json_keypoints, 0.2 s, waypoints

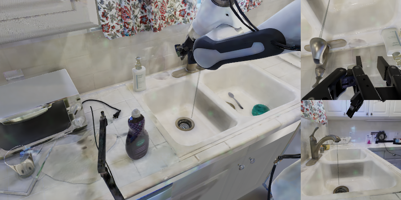R 537 249 505, 56 12 -82, -22 98 0, 32. Camera -280 407 957, 77 -1 -64, -1 -100 0
{"arm": {"points": [470.2, 234.2, 603.1, 542.6, 223.7, 504.5, 531.4, 274.3, 504.5]}}

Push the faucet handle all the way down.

{"arm": {"points": [512.2, 222.6, 609.6, 584.9, 211.0, 511.6, 575.5, 260.5, 511.6]}}
